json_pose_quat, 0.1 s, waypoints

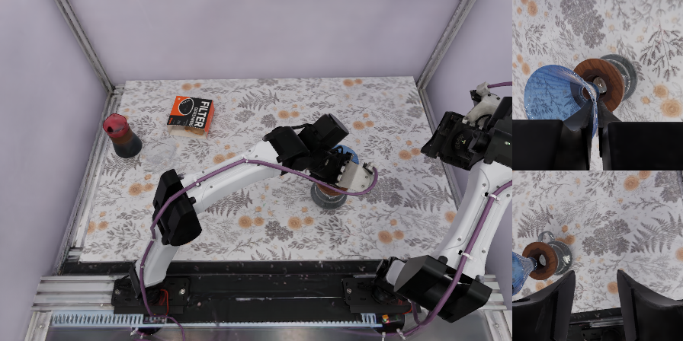R 259 -394 288, 70 0 -71, -24 -94 -24, 47. L 244 -181 204, 5 -68 -73, -82 39 -42, 5. Camera -181 9 953, 51 2 -86, 0 -100 -2
{"right": {"position": [0.259, -0.394, 0.288], "rotation": [0.067, -0.911, 0.158, -0.375], "gripper": 0.047}, "left": {"position": [0.244, -0.181, 0.204], "rotation": [0.150, 0.440, -0.819, 0.336], "gripper": 0.005}}

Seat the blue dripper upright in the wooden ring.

{"right": {"position": [0.258, -0.394, 0.288], "rotation": [0.063, -0.910, 0.160, -0.378], "gripper": 0.045}, "left": {"position": [0.245, -0.184, 0.173], "rotation": [0.152, 0.440, -0.823, 0.326], "gripper": 0.000}}
